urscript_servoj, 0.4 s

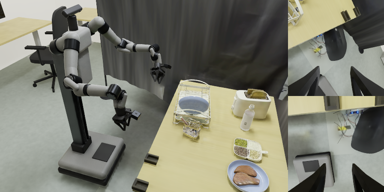R joints -25 38 4 -84 61 89 19, 533 -396 232, 21 -2 -98, -13 -99 -1, 39. L joints -26 27 -12 -90 41 68 -42, 584 92 258, 21 -80 -57, -51 -58 63, 45. Torso joints 708. Base. Camera 913 -1254 1076, -25 79 -56, 95 30 0
servoj([-0.4309, 0.6572, 0.0707, -1.4610, 1.0625, 1.5590, 0.3373]) # right
rq_move(145) # right
servoj([-0.4515, 0.4724, -0.2124, -1.5784, 0.7189, 1.1925, -0.7343]) # left
rq_move(128) # left
set_torso([0.708])
set_base([0.000, 0.000, 0.0000])

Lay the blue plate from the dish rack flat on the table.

rq_move(143) # right
rq_move(127) # left
set_base([0.021, -0.001, 0.0001])
